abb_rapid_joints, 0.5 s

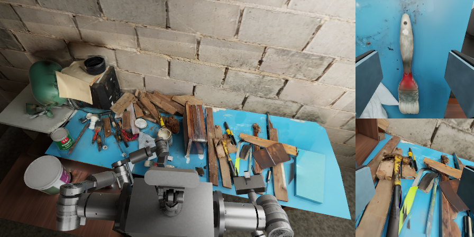R joints 59 -86 71 119 -46 -26 -151, 316 -402 209, 93 1 -36, 10 -96 24, 82. L joints -121 -108 153 -73 -24 98 25, 372 75 97, -3 -8 -100, -100 5 2, 62. Camera -150 -22 1362, 57 2 -82, 6 -100 2
T_ROB_R: MoveAbsJ [59.4,-85.7,71.4,119.0,-46.1,-26.3,-151.3], vmax, fine, tool0;
T_ROB_R: g_MoveTo 82.0;
T_ROB_L: MoveAbsJ [-120.9,-108.0,153.2,-72.6,-23.5,97.7,25.2], vmax, fine, tool0;
T_ROB_L: g_MoveTo 61.7;

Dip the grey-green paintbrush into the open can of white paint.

T_ROB_L: MoveAbsJ [-119.9,-108.8,152.6,-63.8,-22.4,88.0,28.2], vmax, fine, tool0;
T_ROB_L: g_MoveTo 40.3;
